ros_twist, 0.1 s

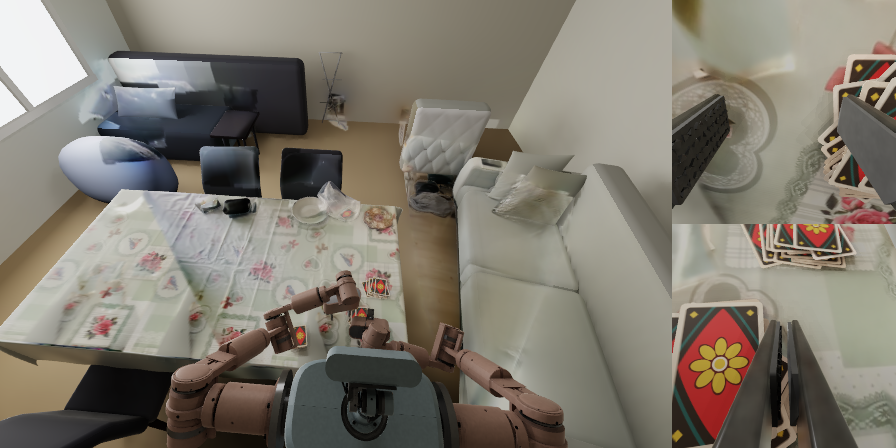R 421 -71 39, 70 -11 -71, -7 -99 9, 3. L 411 62 35, 0 1 -100, 29 -96 -2, 69. Camera -82 57 1199, 66 4 -75, 8 -100 1

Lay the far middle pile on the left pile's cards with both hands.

right_twist: {linear: {x: -0.002, y: -0.001, z: -0.007}, angular: {x: 0.00, y: 0.00, z: 0.00}}
right_gripper: {position: 0.004}
left_twist: {linear: {x: -0.003, y: 0.000, z: -0.001}, angular: {x: 0.00, y: 0.00, z: 0.00}}
left_gripper: {position: 0.072}
